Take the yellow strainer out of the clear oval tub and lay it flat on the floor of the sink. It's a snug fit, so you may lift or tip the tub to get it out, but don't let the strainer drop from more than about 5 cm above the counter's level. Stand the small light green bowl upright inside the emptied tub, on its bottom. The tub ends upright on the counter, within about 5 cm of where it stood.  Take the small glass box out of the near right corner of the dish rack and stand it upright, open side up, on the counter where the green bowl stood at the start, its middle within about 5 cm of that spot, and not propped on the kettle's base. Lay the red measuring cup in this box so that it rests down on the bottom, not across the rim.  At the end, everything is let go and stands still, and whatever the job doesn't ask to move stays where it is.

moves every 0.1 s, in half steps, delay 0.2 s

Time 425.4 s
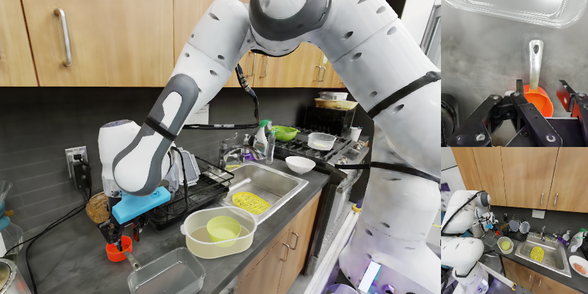C519 R438623371500600500435500424047e525479361

R502496499
R504496501
R504498501
R504498501
R504498501
R504498501
R504498501
R504498501
R504498501
R504498501
R504498501
R504498501
R504498501
R503518501
R501538502
R497558503
R491576503
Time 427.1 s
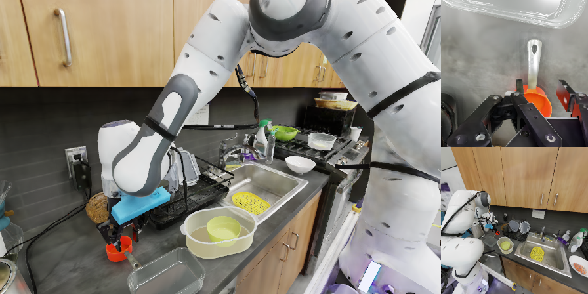C519 R439623371500600500435500424047e524480361

R484582503501502502500
R477580506
R473560507
R472542505
R474526504
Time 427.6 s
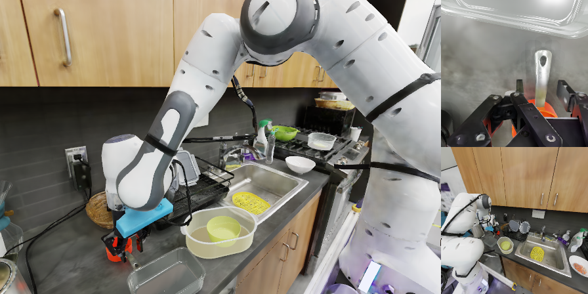C519 R440634371502600499435500424047e521484361

R476520504
R478518505501502504486
R478518505501502504486
R480520504501502504460
R480522504501502504466
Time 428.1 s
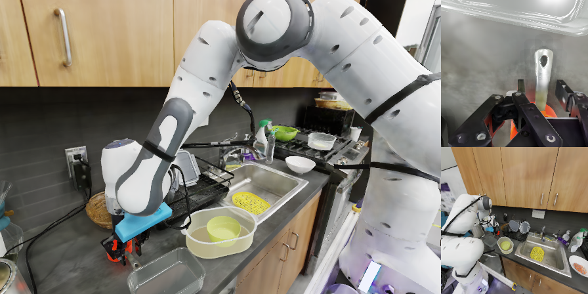C519 R440635371501600499435500424034e520487361

R480522504501502502467
R480522504501502502476
R484490503501500502484
R489460504501500502484
R496420506503488501484
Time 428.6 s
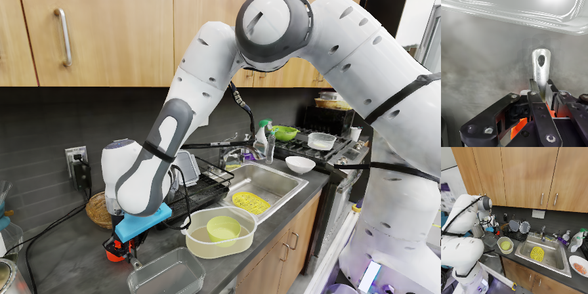C519 R439635371501600499435500424015e521485361

R506384506503478501490
R527380504502466499490
R543390503499456498490
R558420498499450498490
R566444495499448498490
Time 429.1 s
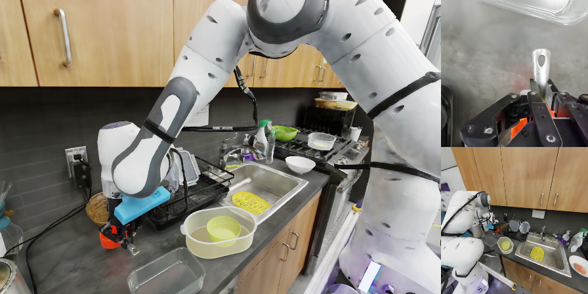C519 R438619372499600500446500416015e526477361

R575464486502446499490
R577474477502446499490
R581480465501446502490
R583484458501446502490
R584490453501448504490
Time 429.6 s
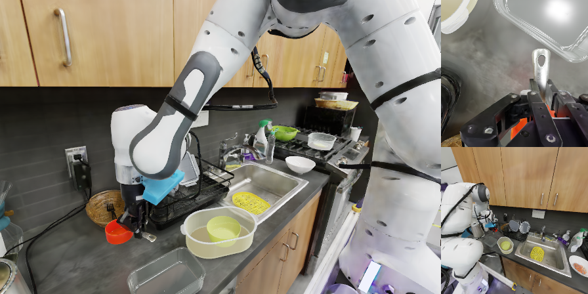C519 R451613369502600500476500403015e535467361

R583494451501448504490
R563494462500460506490
R556496465500464506490
R547498470500468506490
R541500472500470506490
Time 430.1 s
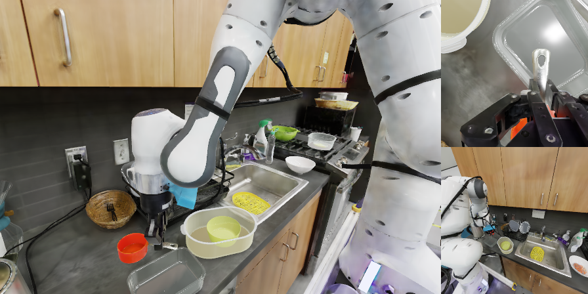C519 R466614360502600500504500400015e541461359

R534500474500474506490
R518496484500482506490
R509500489502486506490
R500504494502488506490
R498508494500490506490
